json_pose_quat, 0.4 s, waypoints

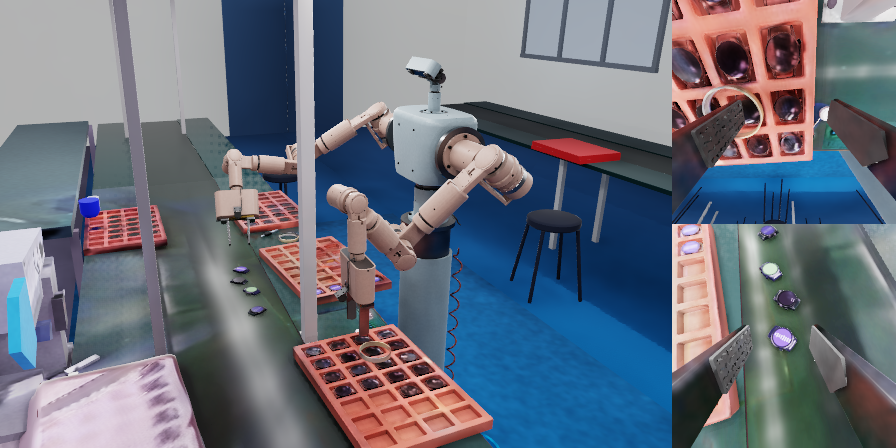R 610 -219 94, 11 63 -77, 99 -16 0, 56. L 423 417 81, -2 1 -100, -3 -100 -1, 82. Camera 936 1682 851, -32 -88 -34, -94 34 0
{"right": {"position": [0.610, -0.219, 0.094], "rotation": [0.218, -0.718, -0.608, -0.259], "gripper": 0.056}, "left": {"position": [0.423, 0.417, 0.081], "rotation": [0.006, -1.000, 0.014, 0.008], "gripper": 0.082}}

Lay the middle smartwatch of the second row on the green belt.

{"done": true}
